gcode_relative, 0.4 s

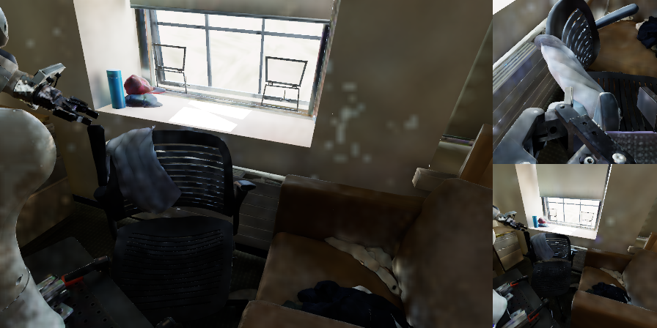R 414 553 462, 64 -59 -49, -68 -74 -1, 66. Camera 17 -418 807, 71 53 -47, 62 -78 7

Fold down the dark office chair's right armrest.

G91 G1 X6.3 Y-10.8 Z-53.4 A0.2 B-0.9 C0.4 S66.2
